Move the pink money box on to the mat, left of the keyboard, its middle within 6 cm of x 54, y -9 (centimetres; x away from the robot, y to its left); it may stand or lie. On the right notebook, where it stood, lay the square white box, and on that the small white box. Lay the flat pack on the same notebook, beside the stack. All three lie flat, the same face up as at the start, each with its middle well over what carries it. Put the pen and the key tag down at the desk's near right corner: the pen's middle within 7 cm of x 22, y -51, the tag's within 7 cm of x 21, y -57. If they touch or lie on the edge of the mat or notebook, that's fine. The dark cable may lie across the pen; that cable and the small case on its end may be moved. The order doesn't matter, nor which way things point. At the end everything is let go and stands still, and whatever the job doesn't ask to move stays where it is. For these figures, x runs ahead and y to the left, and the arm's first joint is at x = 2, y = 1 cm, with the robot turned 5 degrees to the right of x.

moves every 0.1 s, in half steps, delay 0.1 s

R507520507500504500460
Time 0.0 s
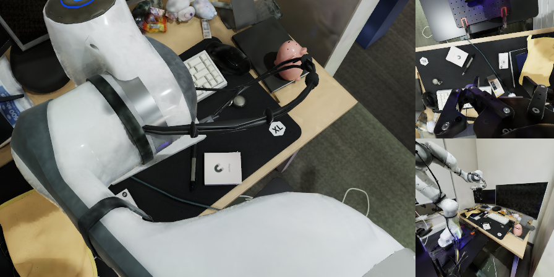C569 R471657302500599489413494451088e542566215

R512540512502510500460
R522566521504516499460
R530586523504522499460
R536596524504524497460
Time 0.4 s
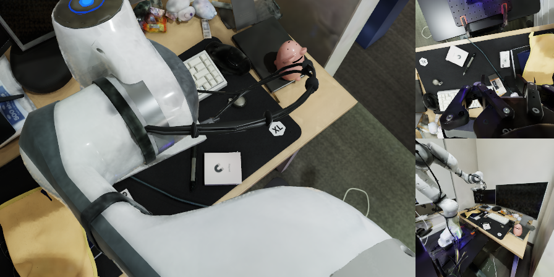C569 R472662304499599490411494454060e540566216

R541598526506524497467
R541598526506524497477
R540596524506524497487
R540596524506524497500
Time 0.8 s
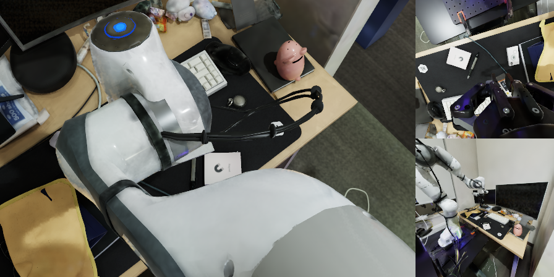C569 R476675309498600492407495464023e537565220

R540596524506524497500
R539596526505524495500
R541596526505524495500
R539596526505524495500
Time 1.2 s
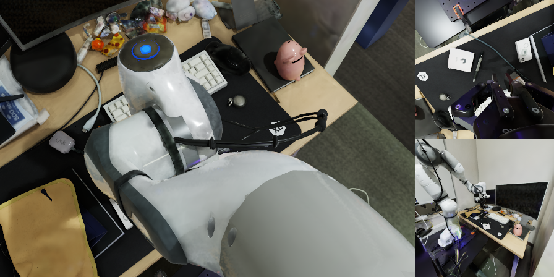C569 R480689313498600494403496475022e532563227

R540596524505524495500
R540596524506524497500
R540596524506524497500
R538590522506524497500
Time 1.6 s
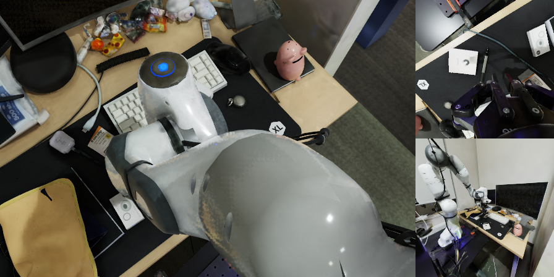C569 R485702317498600497401498486022e526563236

R531568513503518495500
R524558510501516496500
R519550507502514498500
R520544509504512497500
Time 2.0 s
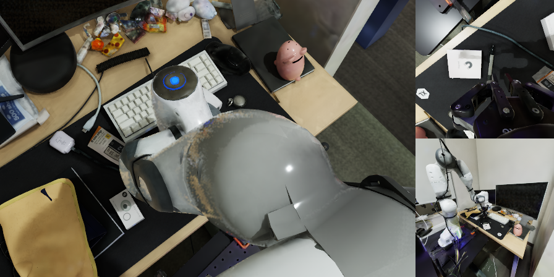C569 R488713320499600499400499495022e520565246

R518538509502512500500
R517534505502510500500
R515528506502510500500
R513524504500510500500
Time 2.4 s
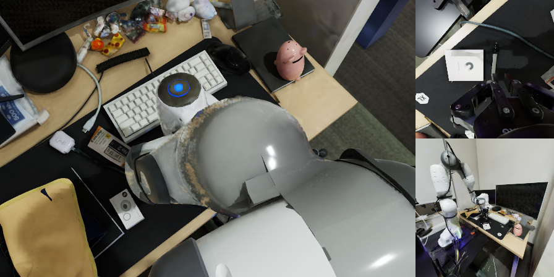C569 R490719321500600500400500498022e517566251

R511520502500510500500
R511520504500508500500
R509518505500508500500
R509514503500508500500
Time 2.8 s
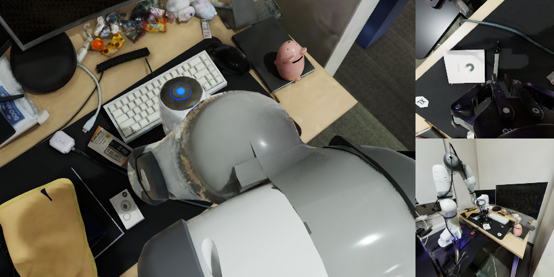C569 R490722322500600500400500501022e516567254

R509508503500506500500
R506504501
R506500501
R506500499
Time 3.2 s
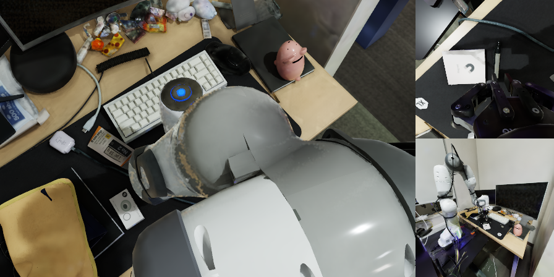C569 R491723322500600500400500502022e515568256

R506500499
R506500499
R504500497
hold
hold
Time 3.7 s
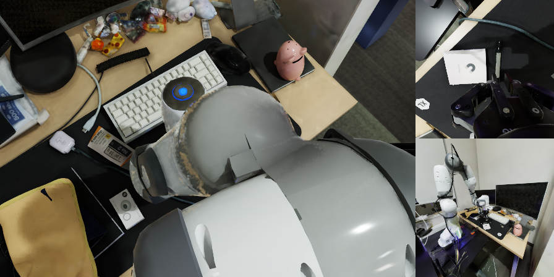C569 R491723322500600500400500503022e515568256

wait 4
R502514498
R500524498
R500530500
R500532500
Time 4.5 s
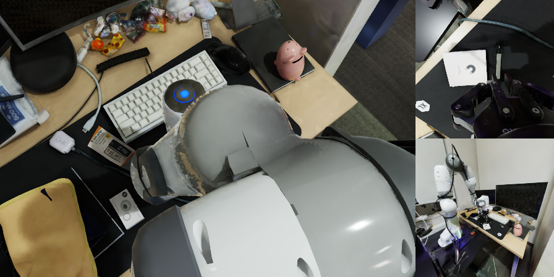C569 R492725322500600501400500505022e514568257

R498530500
R496526501
R494524503
R494522503
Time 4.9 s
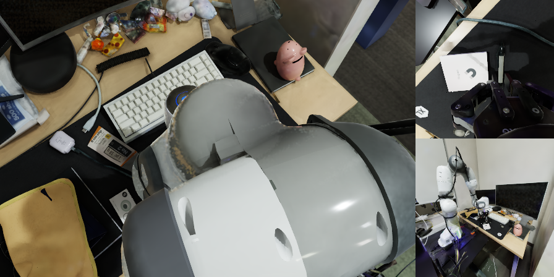C569 R492729321500600501400500506022e512570260

R495520505
R495514507
R495510507
R493504509
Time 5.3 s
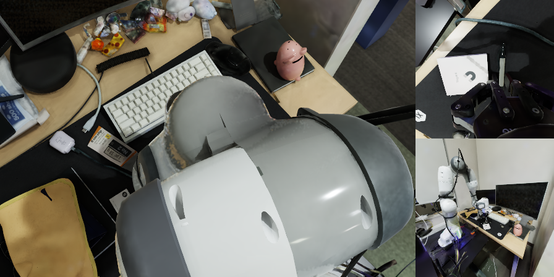C569 R492731321500600501400500506022e511571262

R493502509
R493502509
R493502509
R495502507
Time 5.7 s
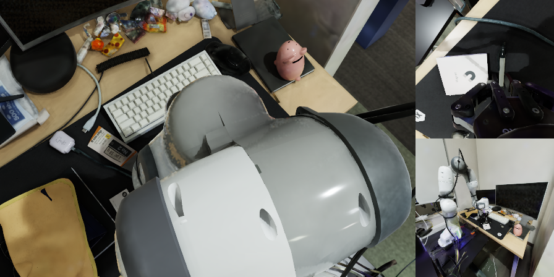C569 R492731321500600501400500505022e511571263

R497502505
hold
hold
hold
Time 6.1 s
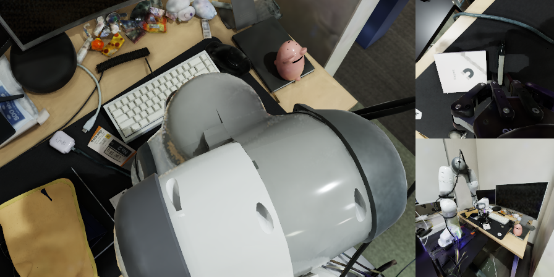C569 R492731322500600501400500503022e510571263

hold
hold
hold
hold
hold
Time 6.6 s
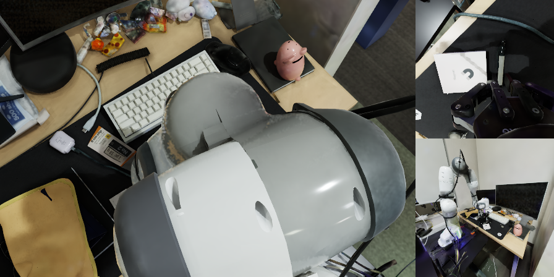C569 R492732322500600501400500503022e510571264

R500498498500502500478
R500498498500502500478
R500498498500502500481
R500498500500502500489
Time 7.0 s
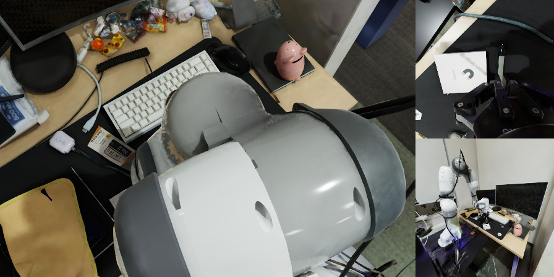C569 R492732322500600500400500504010e510571264

R500498500500502500490
R500498500500502500490
R500482500
R500468500
R500462500
R502462500502498500490
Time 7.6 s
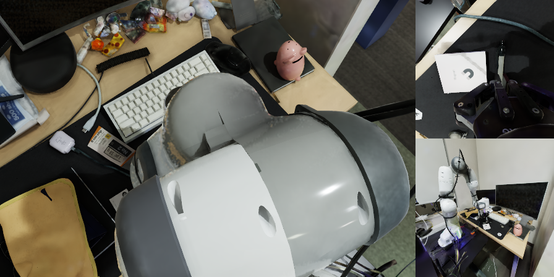C569 R491730322500600500400500504010e511571262

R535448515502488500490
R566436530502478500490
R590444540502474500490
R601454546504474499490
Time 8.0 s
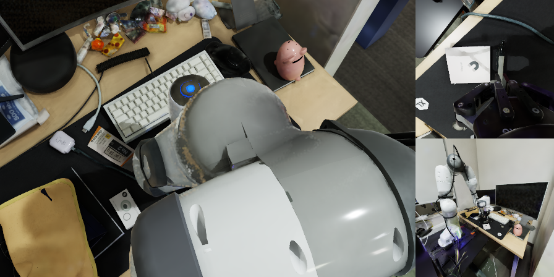C569 R495724325499600499400499500010e515568258

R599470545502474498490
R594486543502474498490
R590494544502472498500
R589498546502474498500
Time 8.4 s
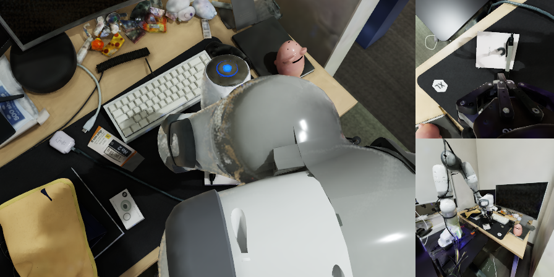C569 R510719331499600500401499489000e520567256

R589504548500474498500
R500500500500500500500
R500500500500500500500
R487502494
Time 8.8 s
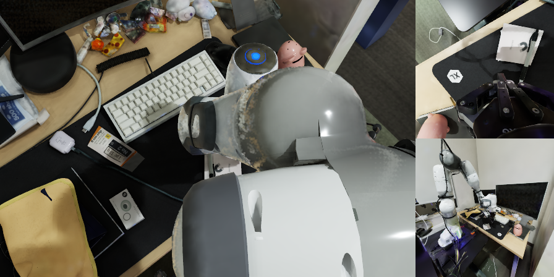C569 R519718336499600501402499482000e522567257

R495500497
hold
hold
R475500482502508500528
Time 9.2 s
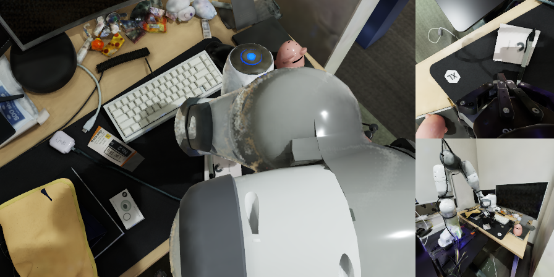C569 R518718335499600500402499482000e522567257

R453500471502514500528
R446498468502514498525
R444500467502514498516
R455502471504512497506
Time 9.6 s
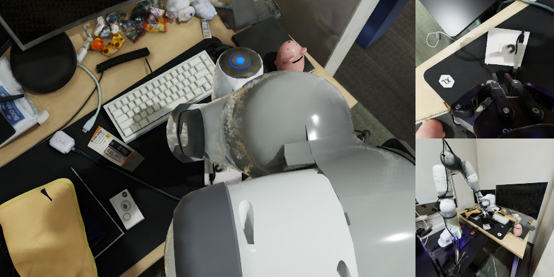C569 R512718333499600499401499488025e521567256

R463504474504510497500
R470504479504510497500
R475504484506508499500
R480504487506506499500
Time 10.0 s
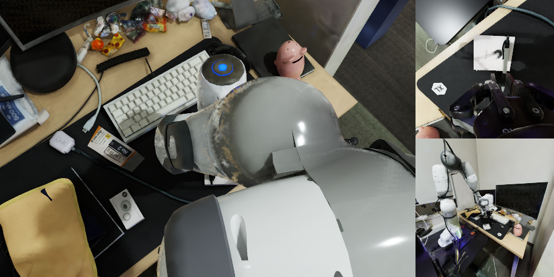C569 R506719329499600498400499494028e520567255

R482504489506506499500
R482502489506504499500
R480502489506504499500
R482502491506504499500
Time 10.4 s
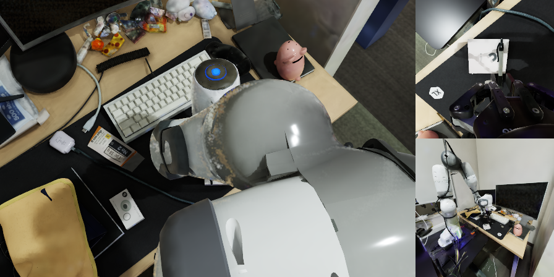C569 R503720327499600498400499497028e519567255

R487502494506502499500
R493500497506502499500
R498500498506500499500
R498500498506500499500
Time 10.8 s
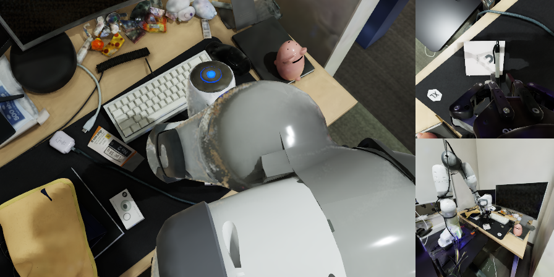C569 R502720326499600498400499498028e519567255

R498500498506500499500
hold
hold
hold
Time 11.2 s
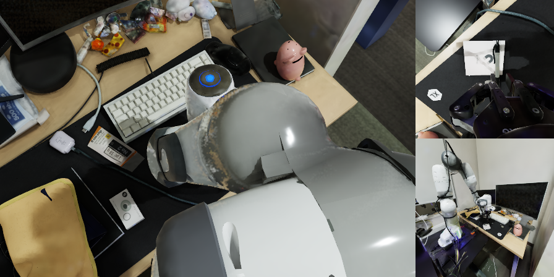C569 R502720326500600500400500499028e519567254

hold
hold
hold
hold
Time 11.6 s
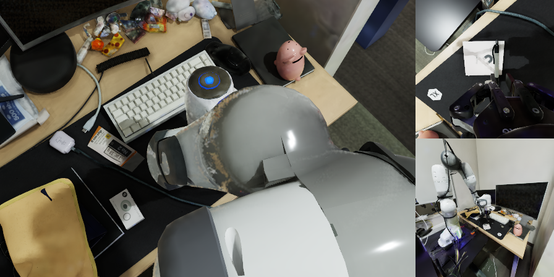C569 R501720326500600501400500499028e519567254

hold
R502514502
R502522502500498498500
R503530504
R503534504
R503536506
R501536506
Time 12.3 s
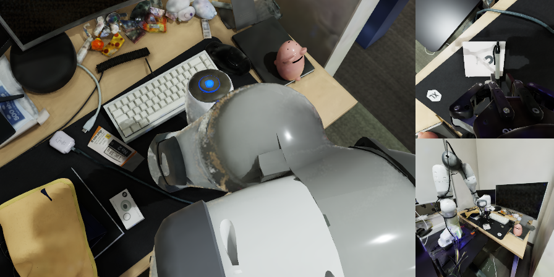C569 R502722326500600501400500498028e518567255

R501536508
R499536508
R499530508
R500524510
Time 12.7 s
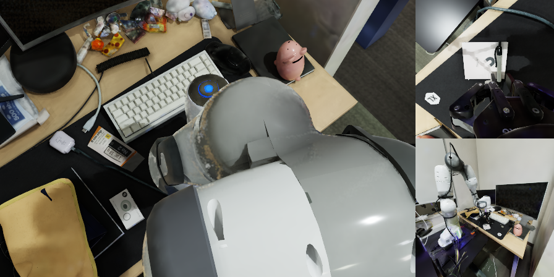C569 R502725326501600502400501498028e517568258

R500518510
R500514512
R498512512
R498512512
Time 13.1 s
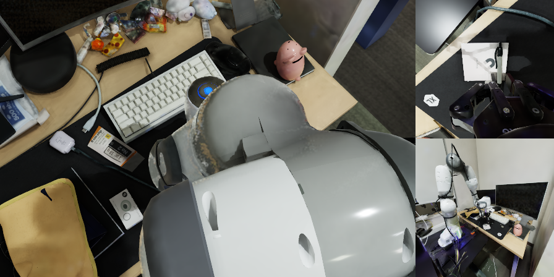C569 R502726325501600502400501499028e516569259

R500512510
R501510508
R503506506
R503502504
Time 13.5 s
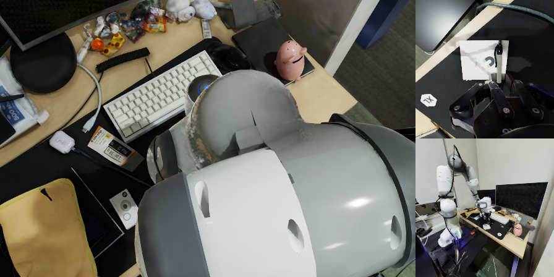C569 R502727327501600501400501498028e515570261

hold
hold
R500496498
R499496496
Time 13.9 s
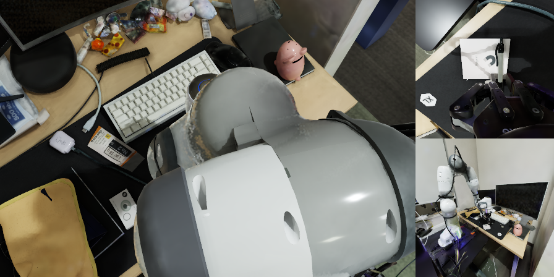C569 R502728327501600501400501498028e515570262

R499496496
R499496496
R499496496
R499496496
R499496496
R499496496500498502472
R499496496500498502472
R499496496500500500475
R501498496500500500485
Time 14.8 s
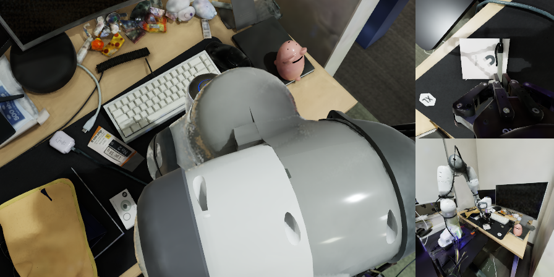C569 R502728327500600501400500497012e515570262

R501498496500500500490
R502500498500500500490
R502500500500500500490
hold
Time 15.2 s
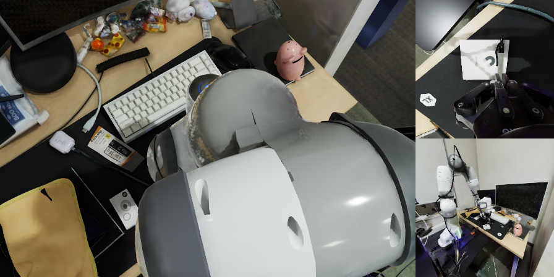C569 R502727327500600501400500497010e515570261

hold
R500486502
R500470502
R525458514500492500490
R550452522498486498490
R561456525498484498490
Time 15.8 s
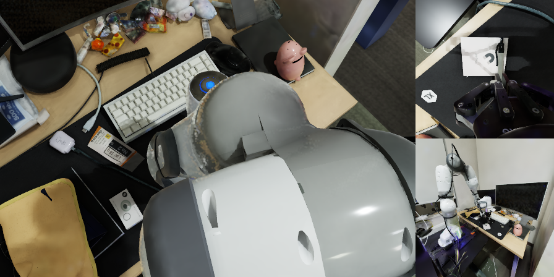C569 R502724328499600502400499496010e517569259

R573468535498482498490
R578478542498478498490
R583488549497476496490
R586494553495476497490
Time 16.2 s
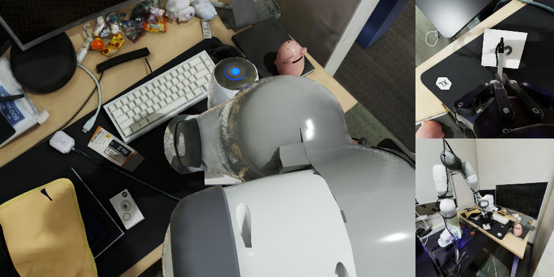C569 R513719332499600503401499487010e521567256

R586500555495478497490
R586506557495478497490
R587512559496478499490
R587516561494478499490
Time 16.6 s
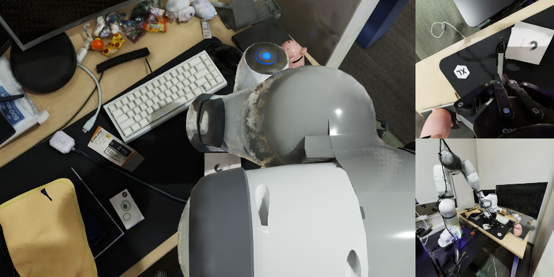C569 R526717339499600503403500475010e523568258

R587516561493478497490
R587516563493476497490
R587518563493476497490
R585518563494476499490
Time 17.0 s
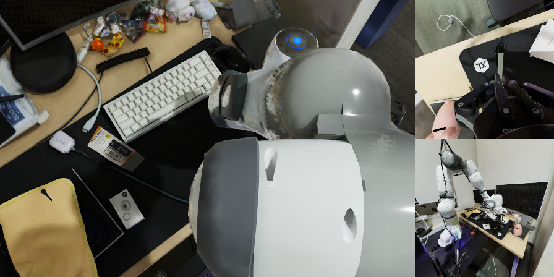C569 R539717346499600503406500465010e525570263

R587522563496478499490
R585526563496478499490
R583528561494478499490
R572542557494478499490
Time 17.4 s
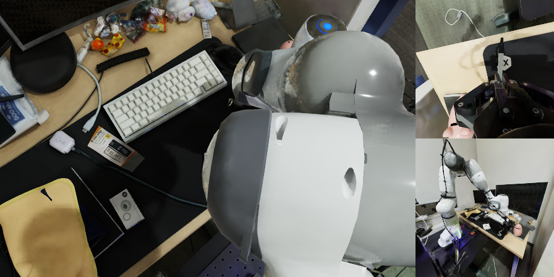C569 R552717353500600503411501454010e527573269

R559552553494478499490
R546560545494482501490
R533560539494484501490
R526554534494486501490
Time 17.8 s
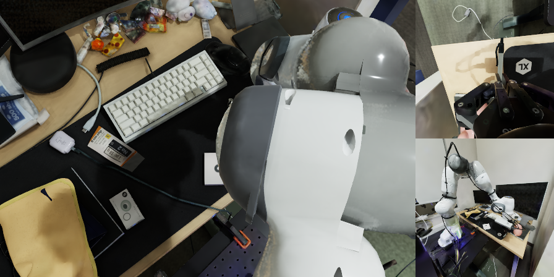C569 R562720358500600503416502446010e530577275

R515542528496490501490
R506540523496494501490
R499538518
R496540515
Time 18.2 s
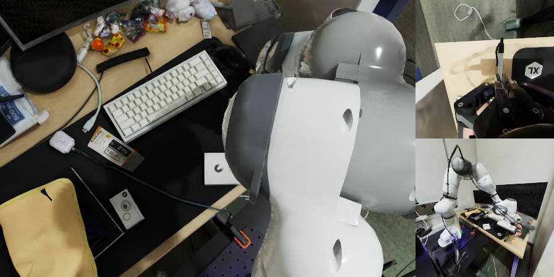C569 R565724360500600502418501442010e531580280

R496542513
R498544512
R500544514
R503540516
